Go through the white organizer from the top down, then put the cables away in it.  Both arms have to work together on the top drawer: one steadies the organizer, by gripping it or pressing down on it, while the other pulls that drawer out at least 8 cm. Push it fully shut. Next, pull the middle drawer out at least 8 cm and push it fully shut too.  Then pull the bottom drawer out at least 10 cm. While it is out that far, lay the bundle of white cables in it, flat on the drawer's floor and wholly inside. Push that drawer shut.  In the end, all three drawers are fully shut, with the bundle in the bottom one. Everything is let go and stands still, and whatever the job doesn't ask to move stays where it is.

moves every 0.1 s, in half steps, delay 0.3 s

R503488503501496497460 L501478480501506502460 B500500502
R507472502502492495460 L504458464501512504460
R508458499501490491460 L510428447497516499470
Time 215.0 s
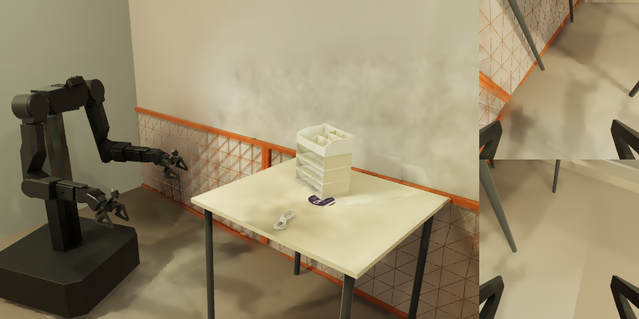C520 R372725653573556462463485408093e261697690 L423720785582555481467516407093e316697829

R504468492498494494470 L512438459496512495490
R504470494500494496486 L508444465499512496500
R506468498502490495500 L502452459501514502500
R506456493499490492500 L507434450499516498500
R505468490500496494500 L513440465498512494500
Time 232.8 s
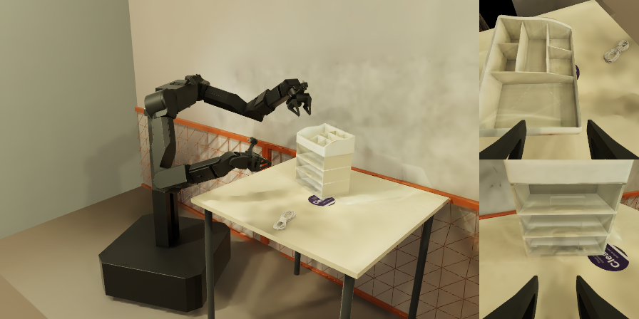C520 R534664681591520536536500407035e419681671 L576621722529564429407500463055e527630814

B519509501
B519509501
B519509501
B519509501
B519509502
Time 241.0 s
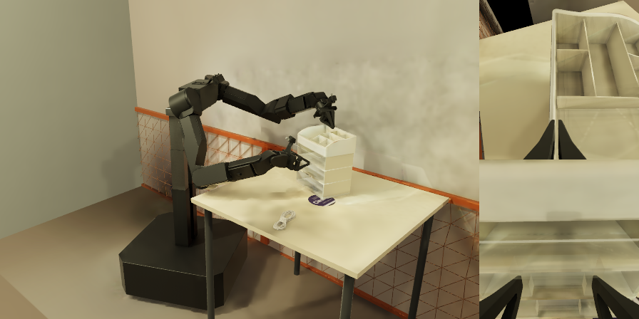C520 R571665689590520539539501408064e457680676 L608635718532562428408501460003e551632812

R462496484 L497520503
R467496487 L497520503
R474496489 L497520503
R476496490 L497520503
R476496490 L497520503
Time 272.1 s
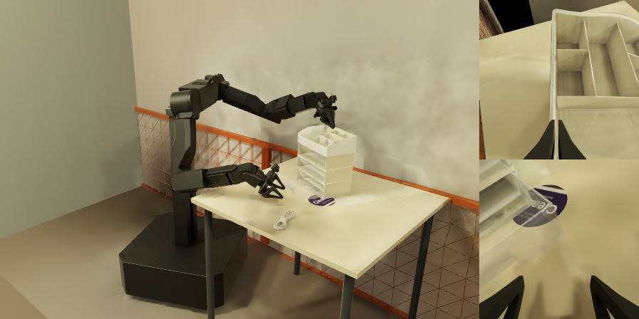C520 R547692659583555489471525408061e436689685 L609635718532562429408501460003e551632813

R509488466515534508500 L494518500
R508490464515534508500 L494518500
R508492462515534508500 L496518499
R506502463516534512500 L494518500
R506504463516534512500 L494518500
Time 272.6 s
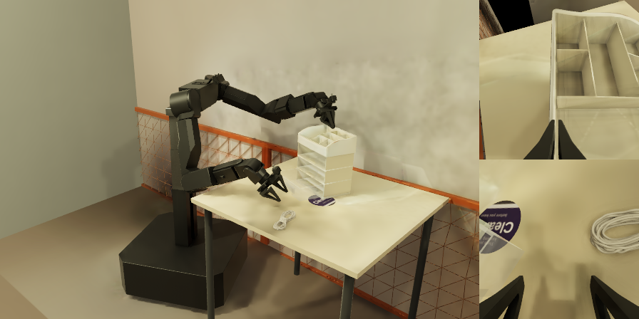C520 R546690648571564470441531425061e446690689 L609635718532562429408501460003e551632813

R508502464515534510500 L496518499
R508504464516534512500 L496518499
R508506464516534512500 L494520500
R508506464516534512500 L496518499
R510508468517532514500 L494518500
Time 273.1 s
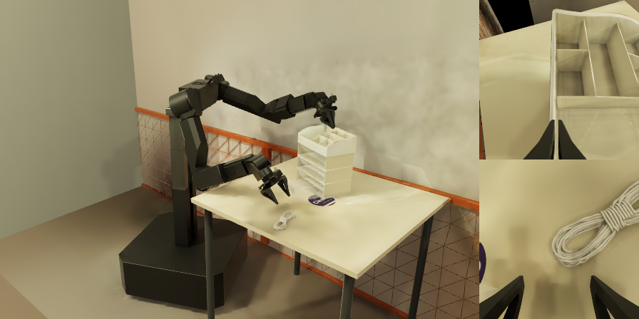C520 R545689637551575459417530453061e460687688 L609635718532562429408501460003e551632813

R510508468517532514500 L494518500
R508508464517534514500 L496518499
R506508463517534514500 L494518500
R507508479511520509500 L494518500
R503508480509518510500 L496518499
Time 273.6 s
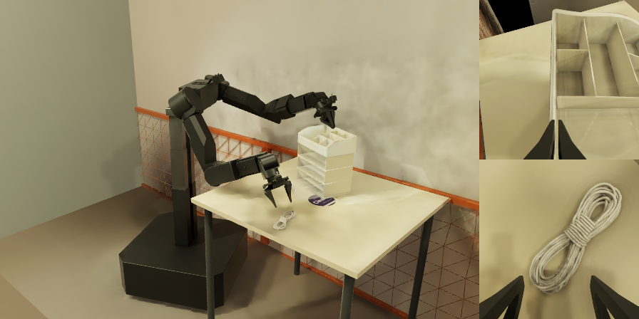C520 R544689626529585456404525485061e473679684 L609635718532562429408501460003e551632813

R495508476509522510500 L496518499
R500504473511522509500 L496518499
R503494480506512505500 L494518500
R498500486509518508500 L494518500
R495504489512530513500 L496518499
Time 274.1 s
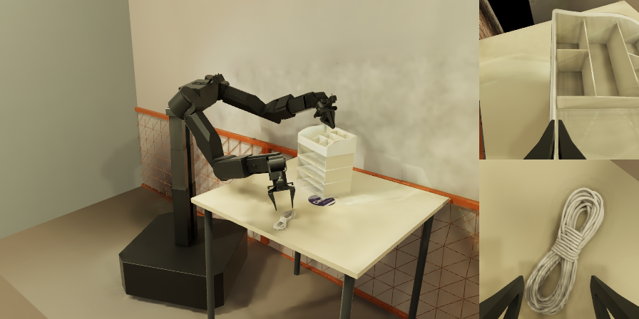C520 R544691621514590459402518506061e483671681 L609635718532562429408501460003e551632813

R504504493517536514500 L496518499
R505502496517536514500 L496518499
R501516504517526514500 L496518499
R498526509514518513500 L494518500
R498528509511516509500 L494518500
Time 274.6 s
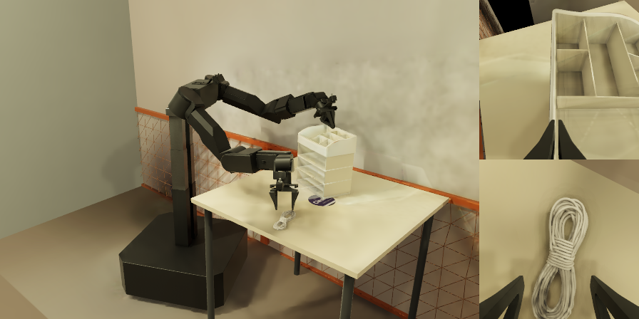C520 R544690618497594466406509533061e492660678 L609635718532562429408501460003e551632813

R500516508510510505500 L496518499
R507504509508502500500 L496518499
L494518500
L496518499
L494518500
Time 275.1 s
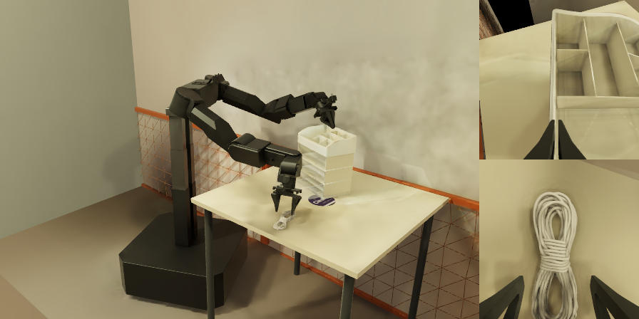C520 R544693619488595473410501543061e498649676 L609635718532562429408501460003e551632813

L496520499
L494518500
L494518500
L496518499
L494518500
R498514494501500502493 L494518500
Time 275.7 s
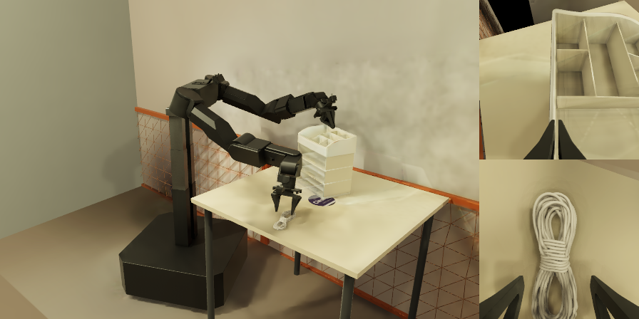C520 R543694618488596473410500543061e498648676 L609635718532562429408501460003e551632813

R498524486501500502493 L496520499
R497524490 L496518499
R500518492 L494518500
R501512498 L496518499
R501510504 L494518500
R499510498 L494520500
R499514498 L494520500
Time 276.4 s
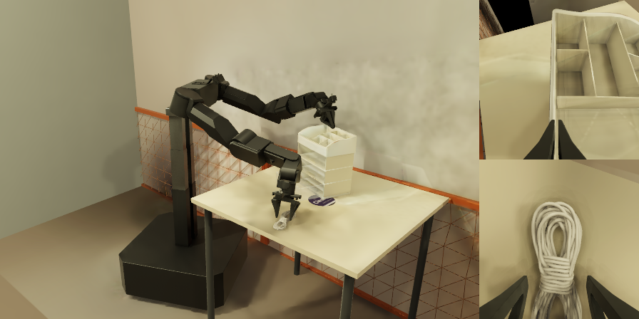C520 R543699615487595473410500544054e498645674 L609635718532562429408501460003e551632813

R499512496 L494518500
R499510496 L496518499
R498510501 L494518500
R499508502500500500492 L494518500
R499508502500500500492 L494518500
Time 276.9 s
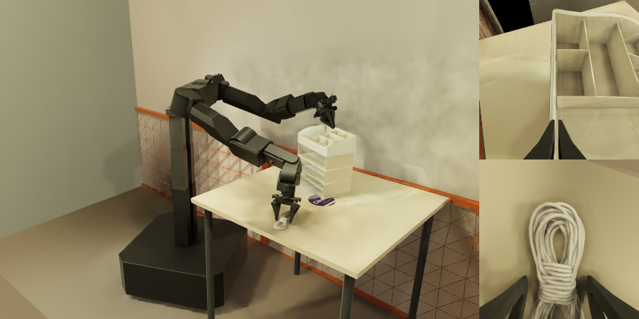C520 R543701614487596473410500544054e498643673 L609635718532562429408501460003e551632813

R498508501499500502485 L494518500
R498508501499498502485 L496520499
R501512510504498501485e501506504 L494518500
R501508504499498502485 L494518500
R505510511502500499487 L496518499
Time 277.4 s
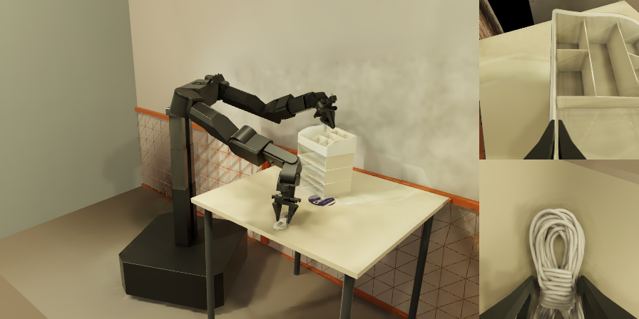C520 R543701614487596473411501545034e498642672 L609635718532562429408501460003e551632813

R505506509504498499492 L494518500
R504506507502498499492 L496518499
R502506506501498502492 L494518500
R502506506 L494518500
R502506506 L494518500
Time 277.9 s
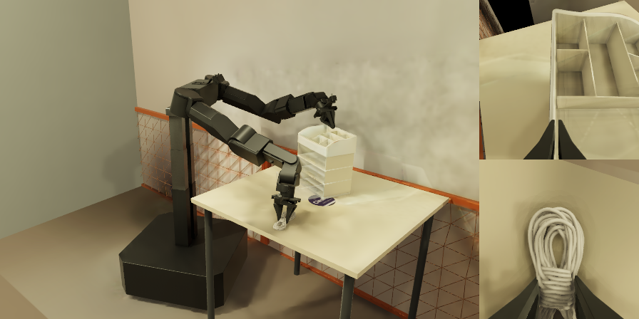C520 R542701613487596473411501545030e498642672 L609635718532562429408501460003e551632813

R500506506e499508502 L494518500
R502506508e499510504 L494520500
R503508510 L494518500
R502506508 L494518500
R502506508 L496518499
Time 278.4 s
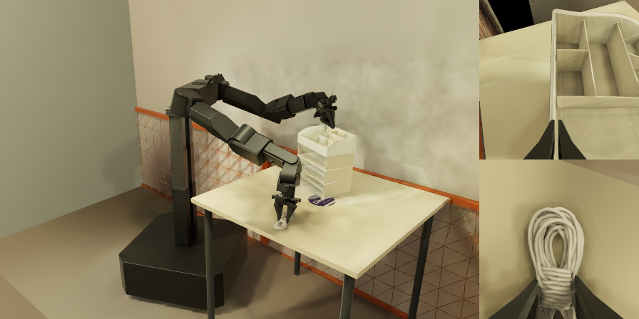C520 R542701613486595472411500545030e498642672 L609635718532562429408501460003e551632813

R502506506 L496518499
R502506506 L494518500
R502506506 L496518499
R503494510500494500490 L494518500
R504482513500490500490 L496518499
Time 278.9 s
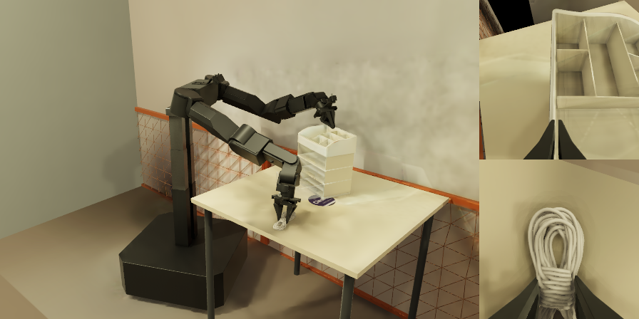C520 R542701613487595473411500545030e498645674 L609635718532562429408501460003e551632813

R514462533489478499490 L496518499
R527432550493470491490 L496518499
R533418563485464490490 L494518500
R542398567483464484490 L496518499
R552392579490468478490 L496518499
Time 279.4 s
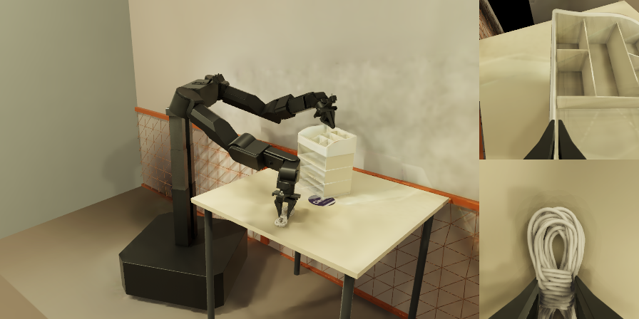C520 R544699626490597478404496527030e500656687 L609635718532562429409501460003e551632813

R551404598502472472490 L494518500
R534418575498476480490 L494518500
R519428553495484483490 L494518500
R511438537494486487490 L496518499
R506452519495496491490e516484535 L496518499e498506499
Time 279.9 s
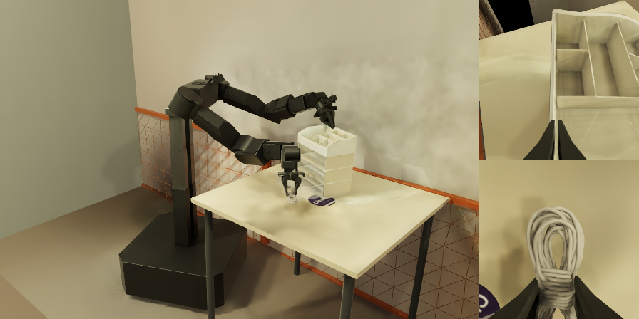C520 R555685647506597475400505494030e506666712 L609635718532562429409501460003e551632813

R502462499496504493490 L496518499
R496470485494504495490 L496518499
R494472481495506497490 L496518501
R493472481495506497490 L496518499
R495474483495504497490 L496520499
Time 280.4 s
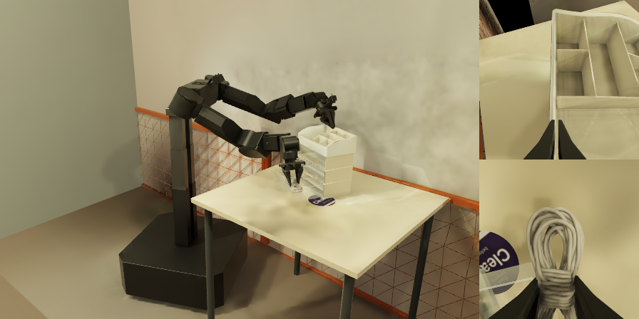C520 R557680654512596476401509486030e509664724 L609635718532562429409501460003e551632813

R496478485495504497490 L496518501
R497488488 L496520499
R497494490 L496518499
R498496494 L496518499
L496518499
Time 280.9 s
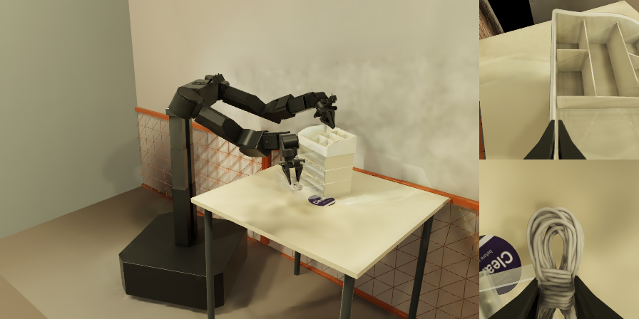C520 R557677652513596474401510488030e510663724 L609635718532562429409501460003e551632813

L494518500
L496520499
R500498500e498504499 L496520499
R501492498493500498490e493510496 L496518499
R501486498486500496490e483522492 L496518499
R504480501479498493490e474534489 L496518499
R503488510476496495490e464546490 L496518499
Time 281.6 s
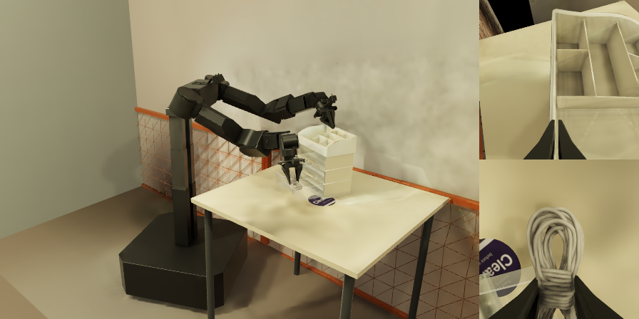C520 R557676651513595472401510488030e509664723 L609635718532562429409501460003e551632813

R509486523473492493490e459548489 L496518499
R517480537471488492490e455548490 L496518499
R521484552472484489490e454548490 L496520499
R524494568474480491490e452548491 L496518499
R523504581479476492490e452546493 L496518499
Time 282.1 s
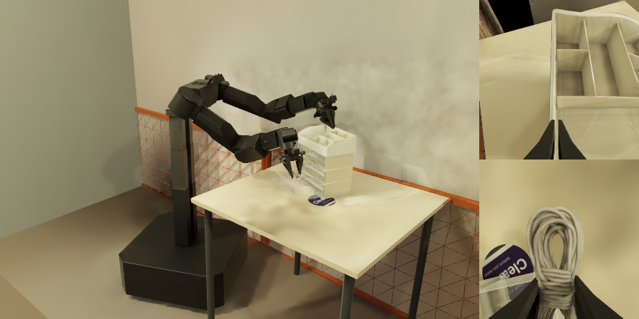C520 R560669655522586454403516482030e503671720 L609635718532562429409501460003e551632813

R523512589483474492490e455540494 L496518499
R517516589486476494490e457536496 L496518499
R511520580490478495490e464530498 L496518499
R504520565493482498490e471524500 L496518499
R500516542498488499490e481516499 L496518499
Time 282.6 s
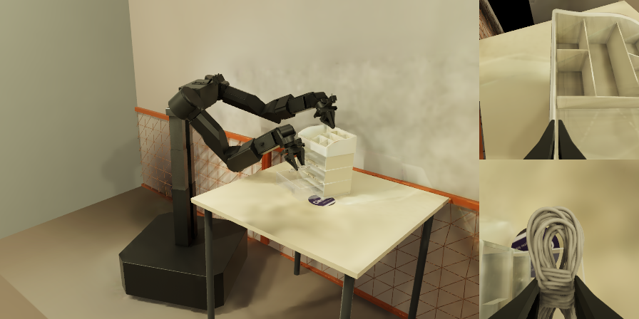C520 R567668675540574447411520460030e493680718 L609635718532562429409501460003e551632813

R500512521500494500490e489508499 L496518499
R497510505 L496518499
R497512503 L496520499
R497512505 L496518499
R497512505 L496518499
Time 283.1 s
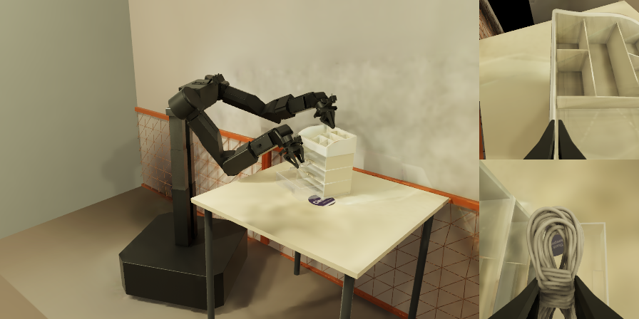C520 R568669682545572448414520454030e490683718 L609635718532562429409501460003e551632813

R497512505 L496518499
R497510505 L496518499
R499506502 L496518499
L496518499
L496518499
L496518499
L496518499
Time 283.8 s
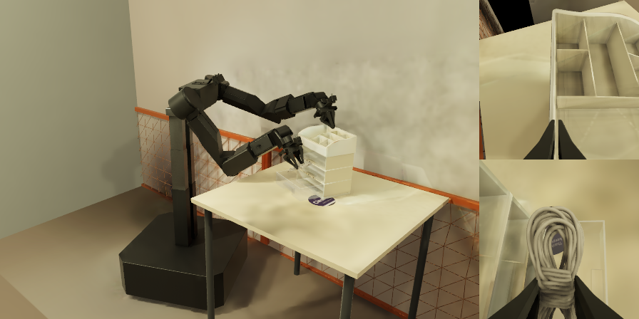C520 R568671682545573448414520453030e489683717 L609635718532562429409501460003e551632813

R499516502504498505490 L496520499
R499532504508496512490 L496518499
R499560502515496516490 L496518501
R502580499523496521490 L496520501
R498562494515500516490 L496518499
R498560492512500519490 L496518499
R499568498515498523490e506498513 L496518499
R500558500513500517490 L496518499
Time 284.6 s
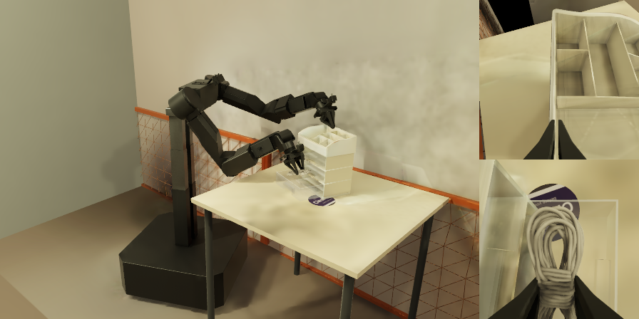C520 R568682684538583459414516452030e488683717 L609635718532562429409501460003e551632813

R505546509512498513490 L496518499
R508540512513496515490 L496518501
R507542509513498515490 L496518499
R507534510512502511490 L496520499
R505524509506500507490 L496518499
